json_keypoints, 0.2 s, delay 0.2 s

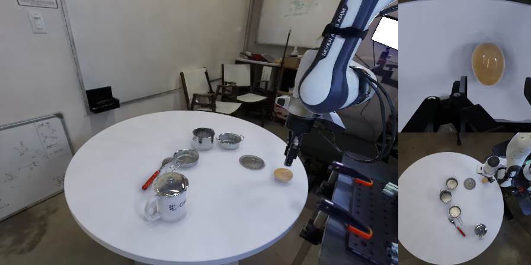R 335 -97 89, 0 0 -100, -28 96 0, 63. Camera 243 527 463, 53 -71 -47, -79 -62 5
{"arm": {"points": [334.4, -96.9, 208.7, 346.6, -136.6, 88.8, 323.3, -57.3, 88.7]}}

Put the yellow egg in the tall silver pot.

{"arm": {"points": [337.2, -98.6, 151.3, 349.0, -138.1, 31.3, 325.8, -59.2, 31.3]}}
